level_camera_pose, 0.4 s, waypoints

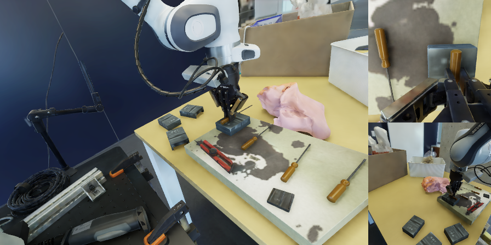R 79 291 492, -1 100 -1, -54 0 84, 13. Camera 377, -11 49 86, 97 22 0
R520573373499600499446500584013

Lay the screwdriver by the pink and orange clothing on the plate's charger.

R518573372500600500444500583000
